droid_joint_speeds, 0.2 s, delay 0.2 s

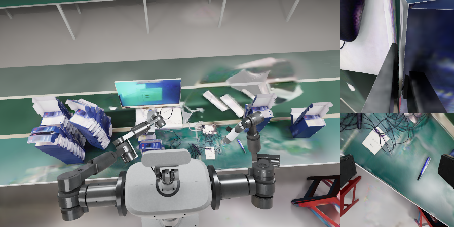R joints 133 -60 -92 -114 42 139 -19, 391 -432 319, 21 0 -98, 63 -77 14, 94. L joints -130 -112 149 -34 -5 79 34, 612 142 108, 22 26 -94, -98 3 -21, 2. Camera -178 -5 1556, 53 -3 -85, -6 -100 -1

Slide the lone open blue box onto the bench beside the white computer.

[0.00, 0.00, 0.00, 0.00, 0.00, 0.00, 0.00, 0.01, -0.01, -0.04, 0.01, 0.13, 0.01, -0.10, 0.00, 1.00]
